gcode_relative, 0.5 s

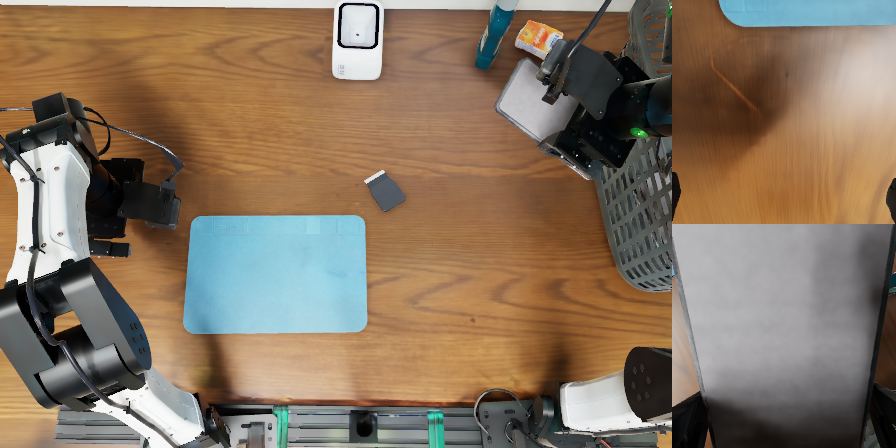R 352 -227 314, 39 31 -87, 82 -54 17, 76. L 323 364 109, -3 -1 -100, -100 9 3, 98. Camera 41 60 919, 31 -1 -95, -5 -100 0

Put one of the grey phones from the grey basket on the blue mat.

T1 G91 G1 X-2.3 Y51.9 Z-33.6 A-1.4 B3.3 C3.7 S62.1
T2 G91 G1 X-0.2 Y0.0 Z-0.2
